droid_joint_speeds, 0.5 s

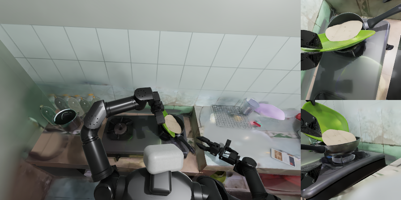R joints 25 -66 -17 -90 -148 59 0, 400 -310 279, 55 78 -30, -28 -17 -95, 59. L joints 51 153 69 -94 19 -10 -72, 482 6 464, 21 -14 -97, -25 95 -19, 4. Camera -89 49 1310, 64 3 -76, 7 -100 3

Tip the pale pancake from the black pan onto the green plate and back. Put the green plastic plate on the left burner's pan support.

[0.00, 0.00, 0.00, 0.00, 0.00, 0.00, 0.00, 0.35, -0.05, -0.17, -0.02, -0.14, -0.02, -0.03, -0.02, 1.00]
